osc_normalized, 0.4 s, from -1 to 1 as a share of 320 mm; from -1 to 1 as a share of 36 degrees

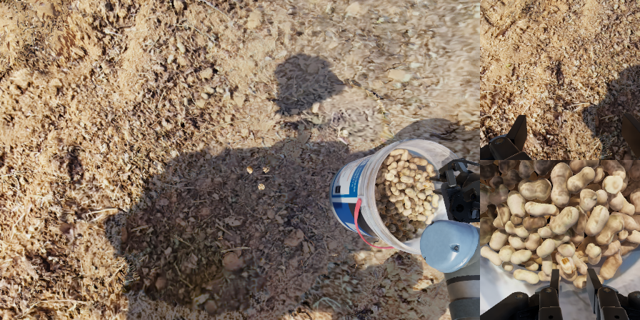R 485 -563 225, 17 -10 -98, 95 28 14, 27. L 372 338 461, 46 -1 -89, 1 -100 2, 88. Camera 456 7 868, 13 -14 -98, -2 -99 14

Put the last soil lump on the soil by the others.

[0.003, -0.003, -0.018, 0.000, 0.000, 0.000, 0.39, 0.000, 0.000, 0.000, 0.000, 0.000, 0.000, -1.00]
